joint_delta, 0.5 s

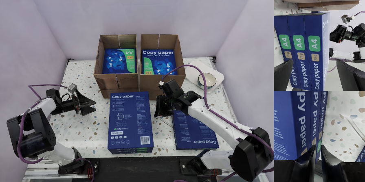R joints 32 80 59 -42 -12 31, 232 -92 126, 28 42 -86, 14 -91 -39, 13. L joints 24 93 50 -42 77 2, 276 242 147, 41 -89 -22, -1 -25 97, 86. Camera -80 -1 851, 54 1 -84, 0 -100 -2

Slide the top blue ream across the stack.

R500500500500500500501 L491559490564515452501
